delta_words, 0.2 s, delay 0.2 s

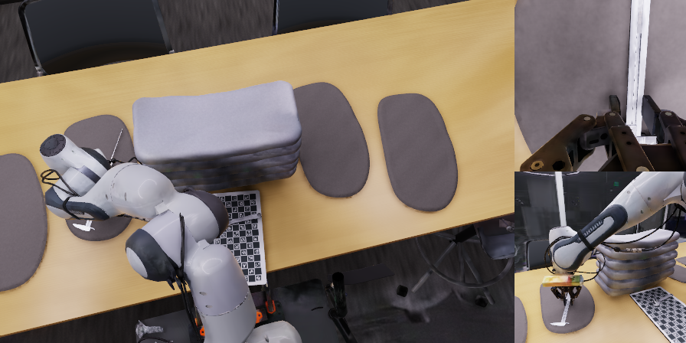R -491 1269 490, 1 100 -2, -98 1 20, 28. Camera 1299, 2 91 42, 100 -2 0

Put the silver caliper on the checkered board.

R left 9 down 12 away 8 tipaway 1 ccw 1 close 28
